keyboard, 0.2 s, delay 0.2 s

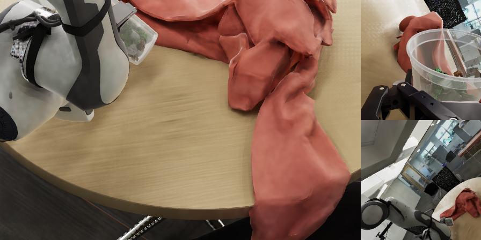R -101 677 817, 39 26 89, 55 -84 1, 82. Camera 768, 1 75 66, 100 -1 0

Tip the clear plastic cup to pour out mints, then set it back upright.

-
